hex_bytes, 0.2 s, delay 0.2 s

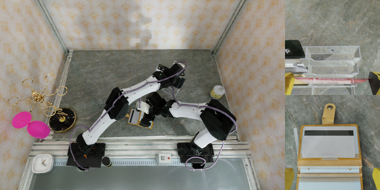R 17 917 383, -58 80 13, 22 1 98, 92. L 216 818 593, 40 67 62, 84 1 -55, 84. Camera 960, 2 87 49, 100 -2 0

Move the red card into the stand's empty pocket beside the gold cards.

8098068017F580F7FE0007B780483D8087E47E5355
